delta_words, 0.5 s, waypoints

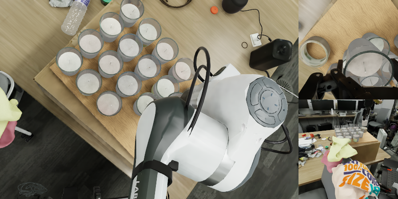R 243 665 68, -1 100 8, -100 -1 0, 69. Camera 1114, 25 96 12, 97 -26 0

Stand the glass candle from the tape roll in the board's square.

R left 100 down 10 near 40 tipaway 1 cw 1 tipright 1 close 41
